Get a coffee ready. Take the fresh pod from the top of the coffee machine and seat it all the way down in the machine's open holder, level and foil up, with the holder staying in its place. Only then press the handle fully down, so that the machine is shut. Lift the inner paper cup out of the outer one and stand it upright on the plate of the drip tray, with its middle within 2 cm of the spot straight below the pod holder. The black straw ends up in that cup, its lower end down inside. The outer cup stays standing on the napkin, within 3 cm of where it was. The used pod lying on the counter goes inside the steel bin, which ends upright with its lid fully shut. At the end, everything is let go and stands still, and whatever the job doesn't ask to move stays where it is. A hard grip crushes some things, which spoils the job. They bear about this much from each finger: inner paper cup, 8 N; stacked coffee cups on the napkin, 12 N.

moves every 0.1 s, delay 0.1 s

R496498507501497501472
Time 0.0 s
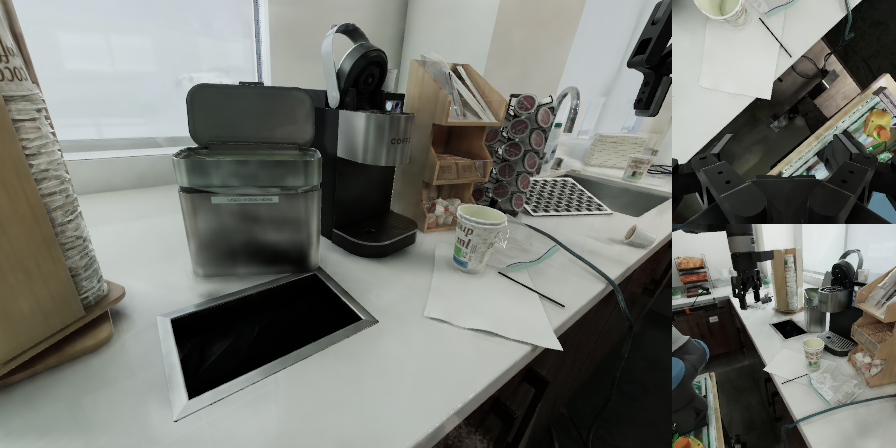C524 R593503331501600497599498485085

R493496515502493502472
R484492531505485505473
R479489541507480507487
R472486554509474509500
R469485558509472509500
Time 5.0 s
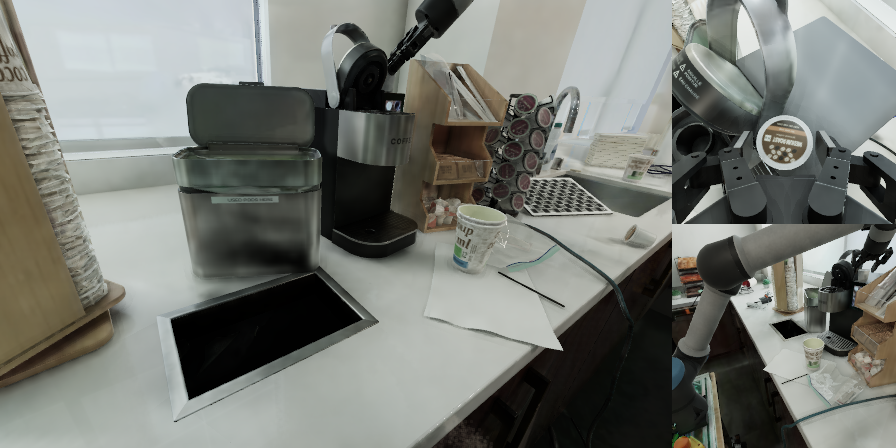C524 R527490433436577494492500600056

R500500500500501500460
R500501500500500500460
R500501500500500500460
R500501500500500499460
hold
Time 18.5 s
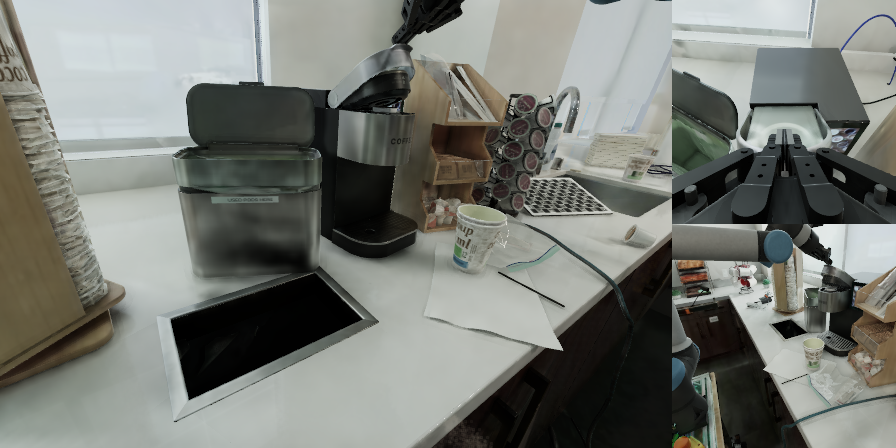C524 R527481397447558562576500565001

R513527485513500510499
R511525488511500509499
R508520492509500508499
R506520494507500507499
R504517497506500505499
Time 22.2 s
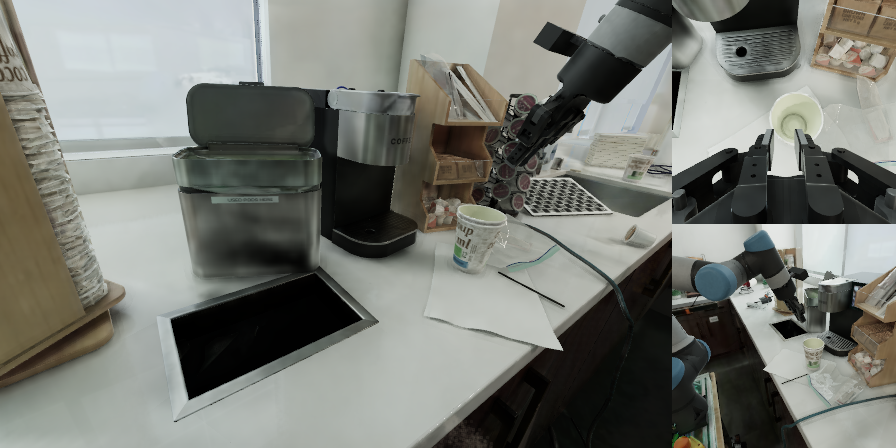C524 R578525371475591532582502557020

R539558488485502488500
R531556490488501491500
R526552492489501492500
R517537494493501494500
R512526496495501495500
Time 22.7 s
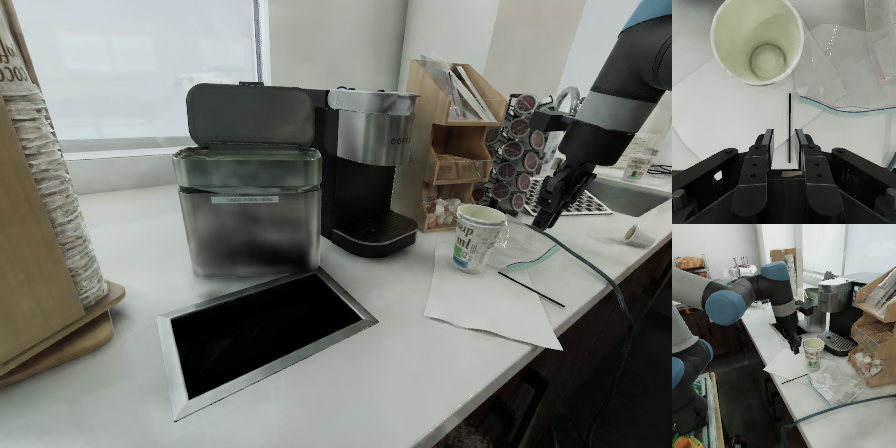C524 R593550366491599512584501554020

R506511499
R502504501
hold
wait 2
R499506503
R498512505499500500500
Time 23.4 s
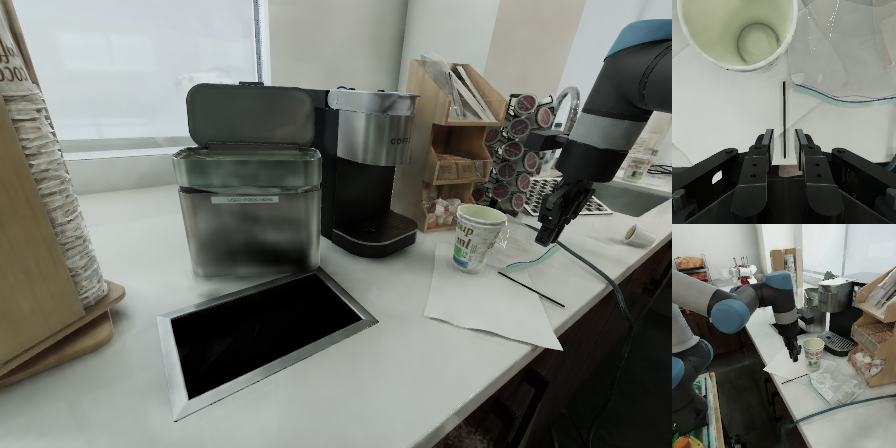C524 R595555365495599509584500554020

R495527508497500499500
R493537511496500498500
R492542513497500497500
R493540512497499498500
R496531507
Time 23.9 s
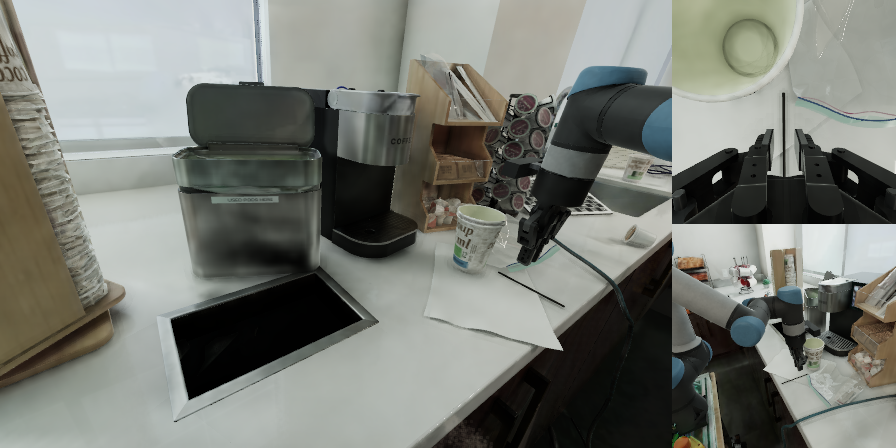C524 R592568369497600504584500554020

R498524503
R499516500
R499514500
R499508500
R500504500
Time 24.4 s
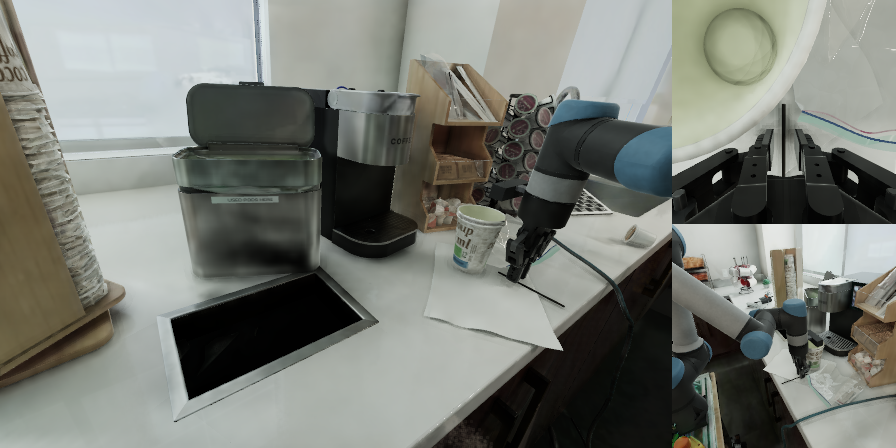C524 R592578371498600503584500554020

hold
hold
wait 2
R499500500500500500480
R499500500500500500480
R500500500500500500481
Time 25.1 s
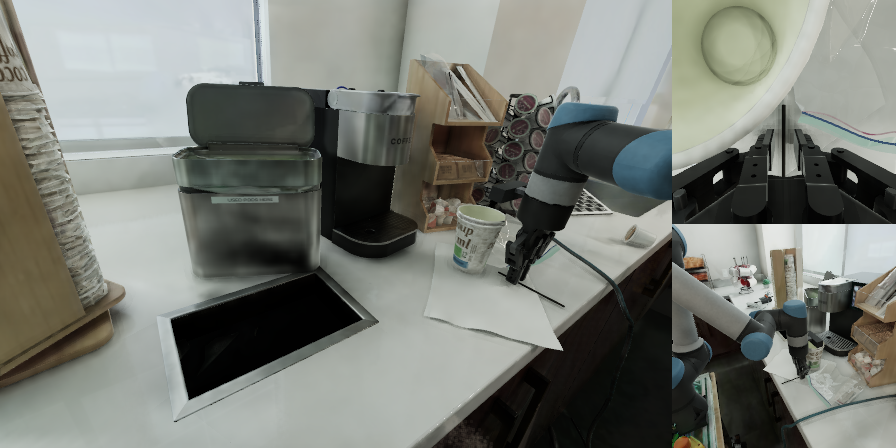C524 R592579371498600503584500554012

R500499500500500500495
hold
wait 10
R502492502
R504483503
R506471504501500500497
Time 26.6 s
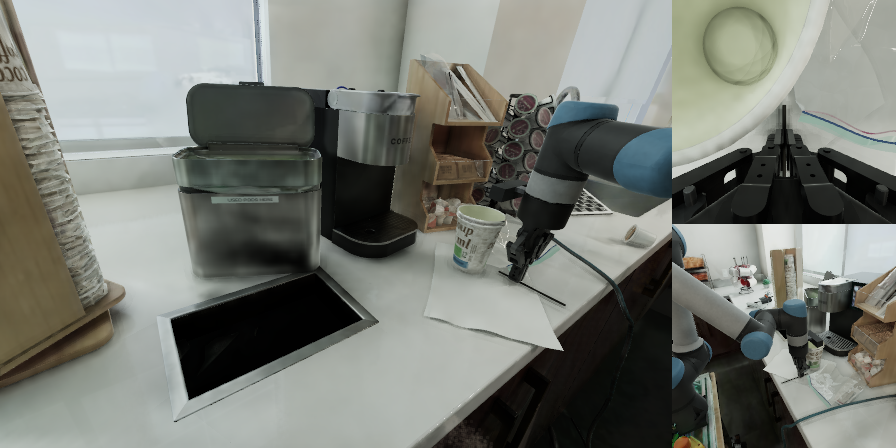C524 R592577371498600503584501554003

R506464504502500501497
R503450503507499505497
R499440502512498509497
R497429501516497511497
R497427500516496512497
